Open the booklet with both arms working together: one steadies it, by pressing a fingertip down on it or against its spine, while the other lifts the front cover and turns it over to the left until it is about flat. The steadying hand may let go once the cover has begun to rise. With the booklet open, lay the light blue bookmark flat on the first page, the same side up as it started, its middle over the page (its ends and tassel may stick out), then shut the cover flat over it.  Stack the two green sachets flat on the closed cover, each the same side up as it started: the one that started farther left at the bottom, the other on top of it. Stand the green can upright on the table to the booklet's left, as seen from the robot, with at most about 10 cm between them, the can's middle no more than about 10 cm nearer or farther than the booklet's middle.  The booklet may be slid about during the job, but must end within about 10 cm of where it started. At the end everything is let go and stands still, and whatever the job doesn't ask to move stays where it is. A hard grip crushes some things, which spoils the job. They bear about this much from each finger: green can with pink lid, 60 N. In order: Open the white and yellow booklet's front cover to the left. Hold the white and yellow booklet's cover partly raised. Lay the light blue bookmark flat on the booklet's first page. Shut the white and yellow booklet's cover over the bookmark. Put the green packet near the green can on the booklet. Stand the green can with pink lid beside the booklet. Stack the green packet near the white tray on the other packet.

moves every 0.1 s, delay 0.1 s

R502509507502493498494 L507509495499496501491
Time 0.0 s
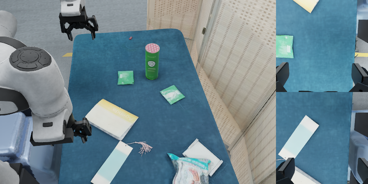C551 R439659333498600499401498490085e323574321 L434657453502600501400502494085e316573447

R504518515504486497494 L515518490499491502491
R504525520505484496490 L522525487498489503485
R505524519505484496494 L522523487498490503491
R506522518506484496490 L520520488498490503485
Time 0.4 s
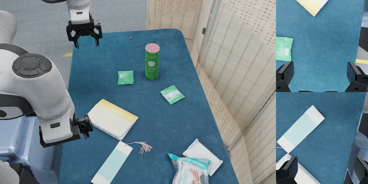C551 R441667340503600505405505468073e325573318 L440666449498600498402498480067e326569447

R505523518506484496494 L519521488498489503491
R505524519505484496488 L521523487498489503485
R505523520505484496493 L521523488498489502491
R505523519506483496488 L520522487499490502485
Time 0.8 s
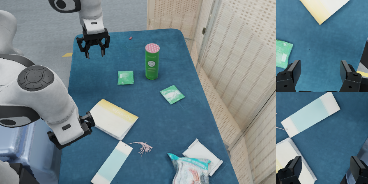C551 R442676347507599513416513447060e331571315 L448675444495600495407493464049e340566447

R506523518506483496494 L519522487498490503490
R505523518505484496490 L520522487498489503484
R505522520505484496494 L522522488498489503491
R505522520506484496488 L521522487498489503485
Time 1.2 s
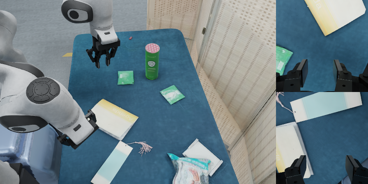C551 R444684354508597521430520431051e339569313 L454683439492599492413489452033e353566447

R505523518506484496493 L520522487498489503491
R506524518505484496488 L520522488498490502485
R506523519505484496494 L520522487498490502491
R506522520506483496490 L520522486498489503485
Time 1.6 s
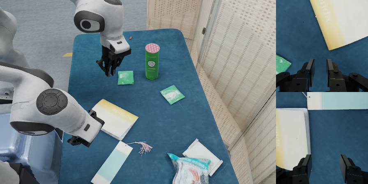C551 R446695362507595531453530417035e354567313 L463693434489599488423484438012e369568448

R506522519506483496494 L521523487498489503491
R506523518505484496494 L521523486498490503493
R507523518505484496500 L520523487498490503500
R505513512503491497500 L512513492499494502500
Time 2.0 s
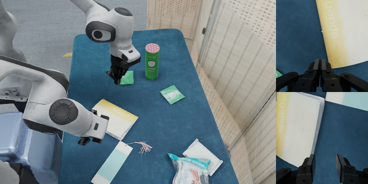C551 R448704370504592539477538411029e367567318 L471703429487598484434479427002e380572448

R505511510503493498500 L511511493499494501500
R503511510503490497500 L510510493499493501498
R504515512504490498500 L513514491499494501498
R505511507501495499500 L509511494499497501498
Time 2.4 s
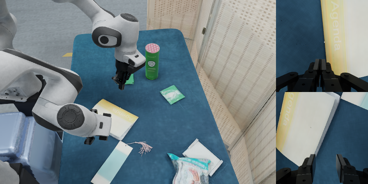C551 R449709374502590543489543410029e374567326 L475708426487597481441477422002e387575448

R503506506502495499500 L507506496499497501498
R501505505502495498500 L506505496499496501498
R501507505502495499500 L507507496499496501498
R503507505501496499500 L506507496
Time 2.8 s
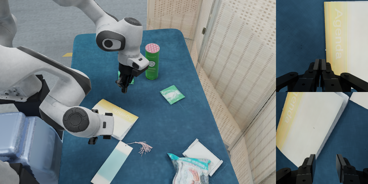C551 R449712376500589545496545411029e377568333 L477710424486597480445476420002e391578448

R502505505501496499500 L505505496500498501498
R502505505501496499500 L505506496500497501498
R501506505501496499500 L506506496500497501498
R502504504 L504505498
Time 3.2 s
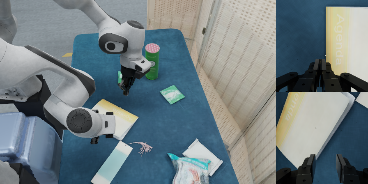C551 R450713377499589546501546411029e379569337 L479712423486597479448475418002e393579448

R502503501 L502502499
hold
hold
hold
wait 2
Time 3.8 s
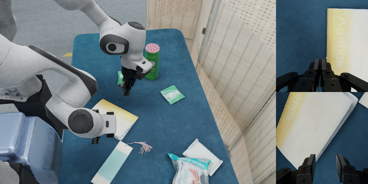C551 R450714378499589546503546411029e380570339 L479713423486597479449475418002e395580448

hold
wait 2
R498510505503500500500 L496513500
R496521509505500500500 L492526499
R496530511506500500500 L489536499
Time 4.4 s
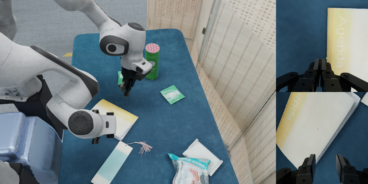C551 R449718380499587550503550413029e382572343 L478717423486597479449475418002e396581448

R498529512506500500500 L489534499
R500520511506500500500 L492524499
R500516507504500500500 L493519499
R502509507 L497511498
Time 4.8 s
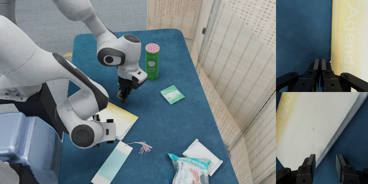C551 R448728384498583556503556417029e388577354 L474729423486597479449475418002e401585448

R503506507 L498506498
R504503506 L499502498
R504502506 L499501498
R504500506502501500500 L499502499
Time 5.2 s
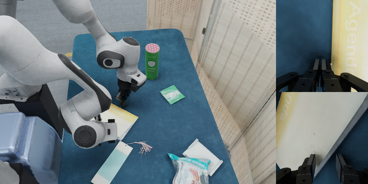C551 R450730386498582557503557418029e390579357 L474731422486597479449475418002e402586447

R504499506503501500500
R503498503504500500500
R504497503504500500500
R504497504503500500500
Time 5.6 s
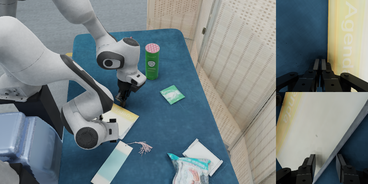C551 R451729388498579561502561421029e391580357 L474731422486597479449475418002e402586447

R503498505
R502497506
R502496506
R501497507
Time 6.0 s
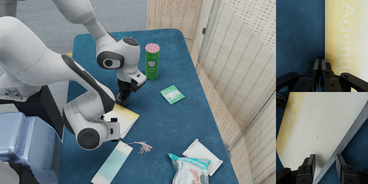C551 R452728390498579562502562421029e392580357 L474731422486597479449475418002e402586448

R501497510 L499500498
R501497513 L499500498
R501497515 L498500497
R501492515498500500500 L498500496
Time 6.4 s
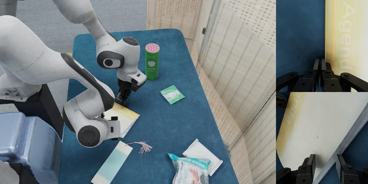C551 R452728391499579561502561421029e390579357 L474731423487597479449475418002e402586448

R502487515495500500500 L497500496
R503482515493499500500 L497500495
R503483507493499499500
R502488506495500500500 L499500498
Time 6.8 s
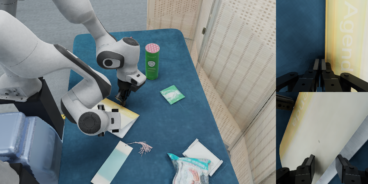C551 R453723395498584554502554416030e387577356 L474731423486597479448475418002e402586448

R502492504495500500500 L499500498
R502492503495500499500 L499500498
R503491503495500499500
R502491503495500500500
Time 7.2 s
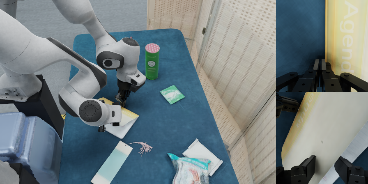C551 R454720396499587549503549413029e385576354 L473731422486597479448475418002e402586447

R502492502495500500500
R502493501496500500500
R501496500
hold
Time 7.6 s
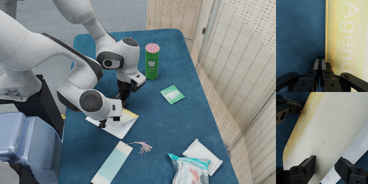C551 R454718397498590544502544410029e383575354 L473731422486597479449475418002e402586447

hold
hold
hold
R507487504499506499500 L502494511497499499514
R515475509498512500500 L503488520494498499500
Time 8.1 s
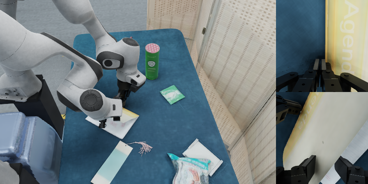C551 R455717397500590544499544410029e382574352 L474731422486597478449474418006e402585449

R513476510498510500500 L501488520494499499500
R513480510498510501500 L499488518494499499496
R518482509496514501500 L500488515493499499494
R518480512497511500500 L500488518494499499500
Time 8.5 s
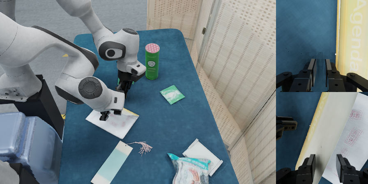C551 R462708401507591540483541410029e380573350 L474725431488594469450467420010e399583454

R517482516496511500500 L498486524493498499509
R521487513495514502500 L498485520491498498508
R520488514495511501500 L497488518492498499505
R519492517496511502493 L497485522492498499510
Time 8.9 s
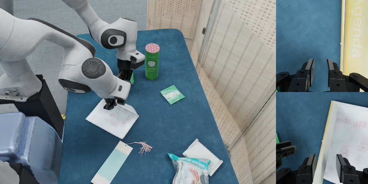C551 R469701407512593534470536412029e379573351 L474720439490591460452460422019e395581458

R523495514495514502493 L498482520491497499510
R522494517495511502495 L498483520491497498507
R519498518494507503500 L496480522492498499515
R519503513493507504500 L497478517492498499515
